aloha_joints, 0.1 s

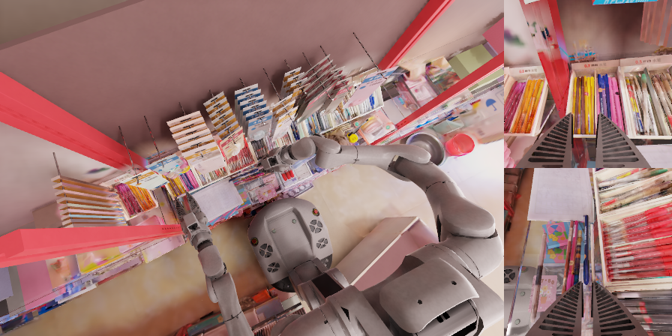R joints -11 -35 -65 -113 1 -57 46, 463 65 274, 18 46 -87, 98 -4 18, 14. L joints 94 23 -20 -126 -25 21 5, 469 432 340, 90 14 -40, 10 -99 -12, 39. Camera 251 209 1310, 21 -10 -97, -41 -91 0
[1.645, 0.398, -0.349, -2.204, -0.437, 0.363, 0.086, 0.32, -0.185, -0.617, -1.127, -1.977, 0.025, -1.001, 0.796, 0.11]

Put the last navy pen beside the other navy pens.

[1.726, 0.376, -0.375, -2.260, -0.443, 0.352, 0.081, 0.33, -0.187, -0.596, -1.133, -1.968, 0.019, -1.011, 0.789, 0.11]
